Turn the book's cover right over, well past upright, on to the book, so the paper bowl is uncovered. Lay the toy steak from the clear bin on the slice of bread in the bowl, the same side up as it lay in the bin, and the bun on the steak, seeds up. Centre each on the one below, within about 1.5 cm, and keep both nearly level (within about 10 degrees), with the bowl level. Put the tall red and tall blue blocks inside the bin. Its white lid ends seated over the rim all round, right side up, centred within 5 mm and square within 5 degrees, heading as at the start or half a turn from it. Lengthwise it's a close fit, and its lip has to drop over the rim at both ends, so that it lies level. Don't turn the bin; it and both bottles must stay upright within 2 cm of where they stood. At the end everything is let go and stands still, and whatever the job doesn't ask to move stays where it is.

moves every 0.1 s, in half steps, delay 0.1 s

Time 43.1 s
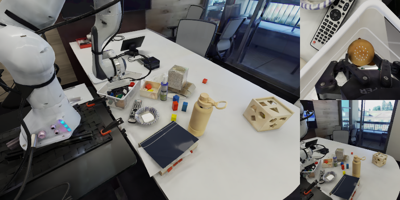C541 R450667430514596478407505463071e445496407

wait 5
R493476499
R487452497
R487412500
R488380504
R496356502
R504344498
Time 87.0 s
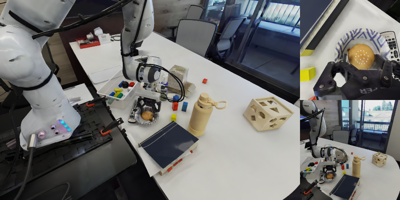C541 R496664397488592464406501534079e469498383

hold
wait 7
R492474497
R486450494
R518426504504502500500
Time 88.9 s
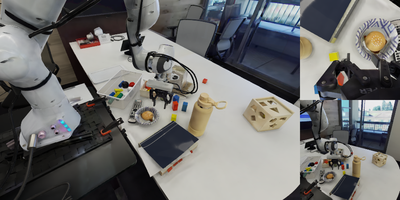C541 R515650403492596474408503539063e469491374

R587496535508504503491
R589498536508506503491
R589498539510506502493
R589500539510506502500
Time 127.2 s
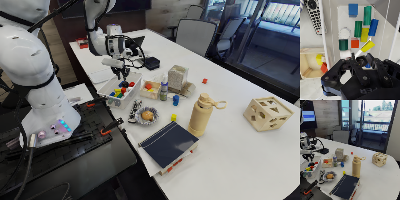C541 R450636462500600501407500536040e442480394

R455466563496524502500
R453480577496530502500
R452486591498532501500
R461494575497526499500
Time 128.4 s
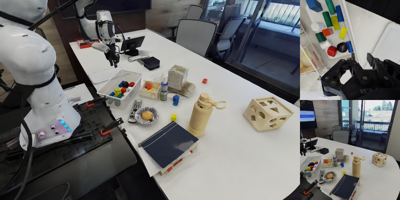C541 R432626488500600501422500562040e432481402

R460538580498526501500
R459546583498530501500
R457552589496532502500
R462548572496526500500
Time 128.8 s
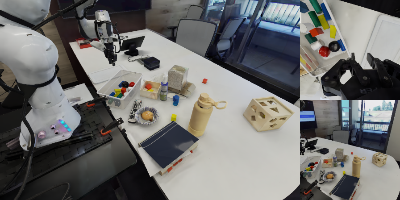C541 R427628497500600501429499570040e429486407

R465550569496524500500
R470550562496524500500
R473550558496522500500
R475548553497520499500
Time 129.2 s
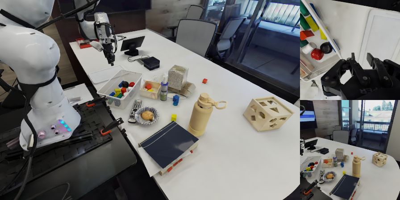C541 R423632505500600501435499576040e427492413

R476544546497518499500
R478540540497516499500
R480536532496514500500
R483534529496514500500
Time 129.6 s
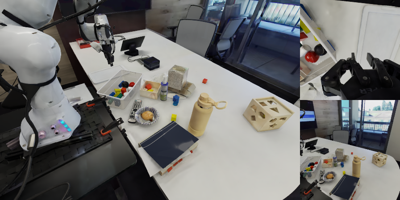C541 R420635510500600501439499579040e425496416

R482532527496514500500
R481534525497514499500
R479534524497514499500
R481532521497512499500
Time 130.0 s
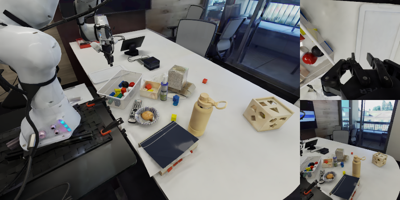C541 R419637512500600501442499582040e425499418

R484528517497510499500
R489524514497508499500
R490522512497508499500
R490522512496508500500
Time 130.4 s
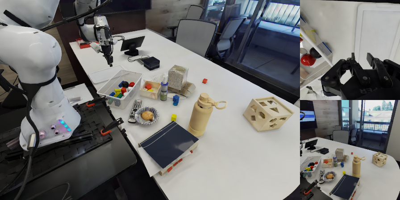C541 R418638513500600501443499582040e424501419

R490522512496508500500
R489520510497506499500
R493516508
R497510504
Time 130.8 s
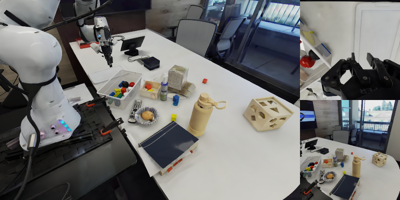C541 R417640514500600500446500584040e423502420

hold
R504496500
R504494498
R501496497
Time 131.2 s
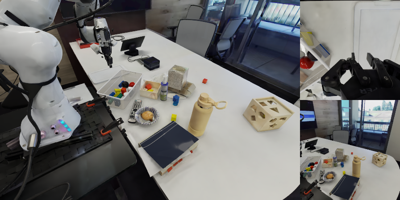C541 R417641515500600499446501584040e422504421

R500496496
R500496496
R500496496
R500496496
R500496496
R500496496
R500496496
R500496496
R500496496
R500498496
R497498495
R497498495
R498498496
hold
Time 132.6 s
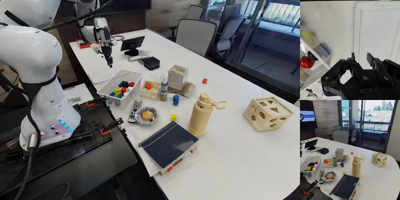C541 R417641515500600499447501584040e422504421

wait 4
R500514509
R501526515
R500556518
R501584520
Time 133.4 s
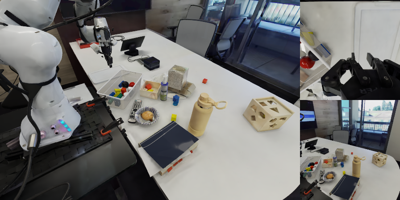C541 R417640514500600499446501584040e422503420

R503588523
R504598530504498500500
R504596534506498499500
R504592536505498497500
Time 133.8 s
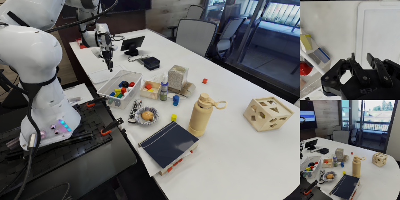C541 R416650512498600497446502584040e423510423

R504574536507498496500
R504566536507498496500
R505558533508498494500
R504552531508498494500
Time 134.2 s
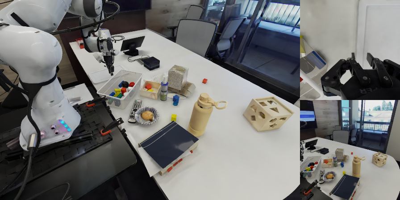C541 R416659513497600496446502584040e423517425

R504548530508496494500
R504544530506496495500
R505542524506498495500
R505540520506498495500
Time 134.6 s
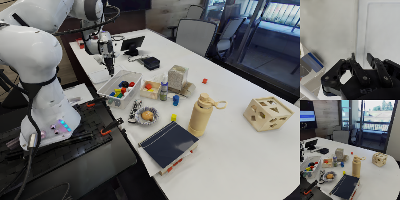C541 R416662513497600497446501584040e423520426

R505538515505498493500
R504534516505498493500
R504530518508498494500
R504526521508498494500
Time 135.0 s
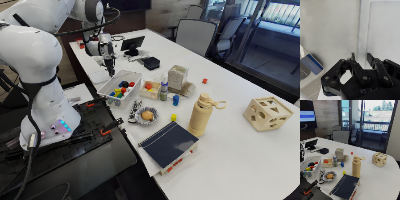C541 R416665512497600496446502584040e423522426

R506522521508498494500
R505522520505498493500
R505520520505498493500
R505520520505498493500
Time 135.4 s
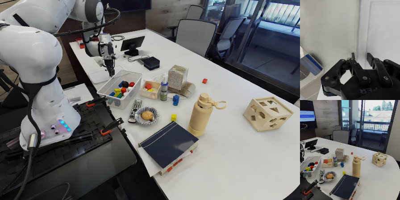C541 R416666513497600497446501584040e423522426

R503520519506498495460
R501516515504500496460
R501510511501502497462
R505508502499502498473
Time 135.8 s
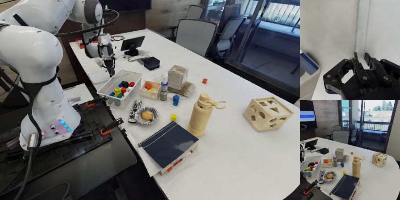C541 R416667515499600499444500583027e421524427

R505510497499502498478
R504510496497502499478
R504510496498502501478
R504510494
R504510494
R504508494
R504510494
R504510494
R504510494
R504510494
R504510494
R504510494
R504510494
R504510494
R504510494
R504494487
R503480479
R507442474498498501490
R511404468498494501490
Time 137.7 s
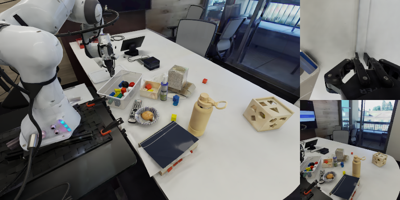C541 R416667516500600500444500583022e421523427

R520360459498486501490
R524326450498480501490
R518356446496482502490
R522358431493480504490
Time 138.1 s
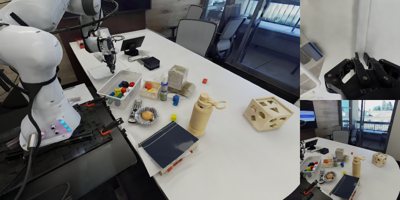C541 R419653517501600503440498580022e422514424

R522362420492476502490
R535368409492472502490
R548372400492470502490
R558396388492470502490
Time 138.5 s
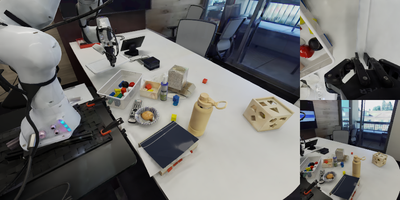C541 R424637513501600503433498574022e426500418

R562418382492472502490
R554440388492476502490
R550456390495478503490
R547466394496478502490
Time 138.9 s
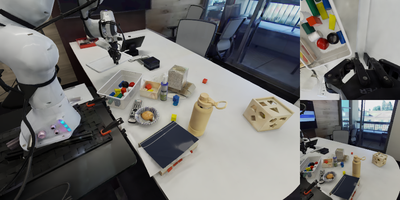C541 R435628502501600501425500566022e431489409

R550470394499478503490
R537472412499482503490
R538472414501482502490
R539472413501480502490
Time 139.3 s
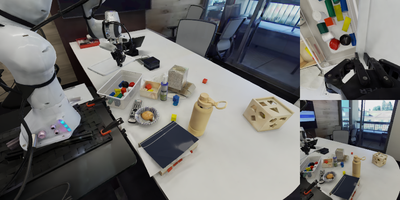C541 R444628491500600499420501560022e435485404

R547472405501478502490
R537472417500482500490
R540472415500482500490
R539472413500482500490
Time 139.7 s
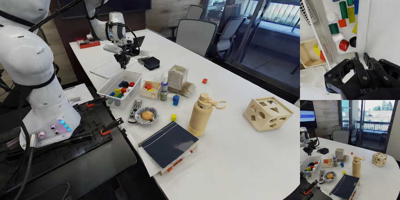C541 R452628482500600499416500554022e438482399

R546472408501480502490
R536472420503482501490
R539472418503482501490
R540472415502482499490
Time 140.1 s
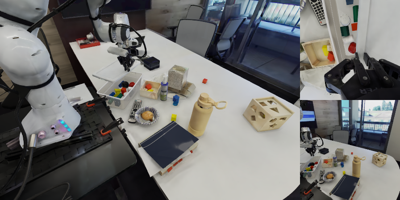C541 R460628473500600499412500548022e441479394

R546474408500480500490
R535474422500482500490
R537480421503482501490
R539486422503482501490
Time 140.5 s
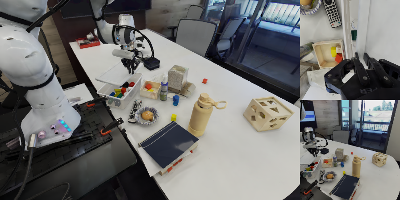C541 R468627464500600499409500541022e444477389

R529486432502484499490
R515502445502488499490
R498518461502492499490
R488514472500494500490
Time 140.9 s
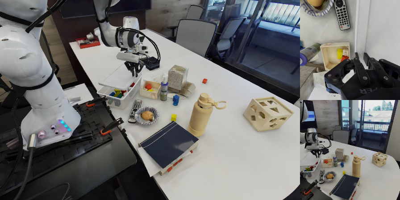C541 R474629457500600500407500537022e447477386

R483522475
R484524477
R487518478
R485514474
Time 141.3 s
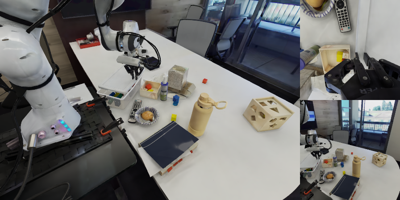C541 R473633455500600499406500535022e449479387

R483510475
R484504477
R484502477
R484500477
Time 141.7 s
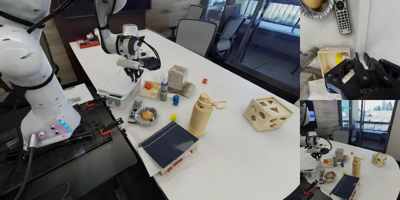C541 R473637453499600499406500534022e450480388

R484500477
R483498475
R483496475
R485494479
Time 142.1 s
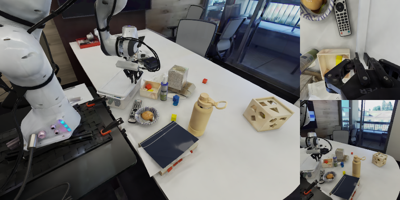C541 R472638451499600499406500534022e450481388

R487490482
R488488486
R488488486
R488488486
R488488486
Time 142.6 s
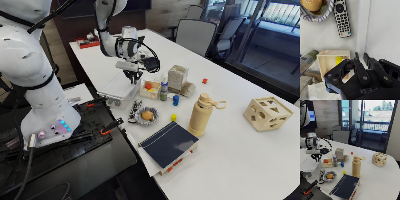C541 R472639450499600499406500534022e450481388

R489488487
R494486487
R498486492
R500488496
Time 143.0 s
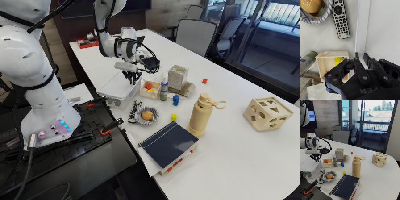C541 R470639449499600500406499534022e449480388

R502492499
hold
hold
R500504500
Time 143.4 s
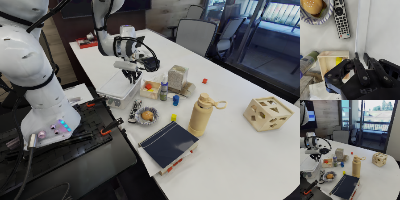C541 R470637449500600500406500535022e448479387

R500504500
R501504502
R501504502
R501504502
R501504502
R501504502
R501504502
R501504502
R501504502
R501504502
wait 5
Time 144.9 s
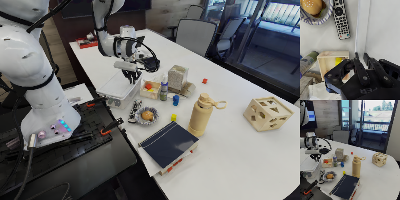C541 R470637449500600500406500535022e448479387

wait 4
R498500496
R499498494
R498500492502498499490
R496500488
R497502490
R496504491506498499490
